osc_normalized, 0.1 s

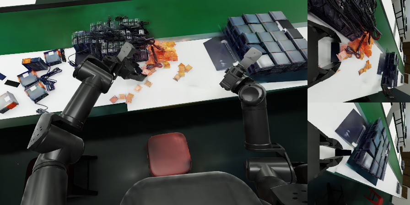R 536 -457 52, 43 -58 -69, -80 -60 0, 28. L 656 8 23, 31 -65 -70, -90 -43 0, 72. Camera 140 24 734, 42 -6 -91, -15 -99 0

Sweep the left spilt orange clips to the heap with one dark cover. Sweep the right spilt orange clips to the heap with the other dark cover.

[0.000, 0.000, 0.000, 0.000, 0.000, 0.000, 0.52, -0.003, 0.003, 0.005, 0.000, 0.000, 0.000, -0.43]
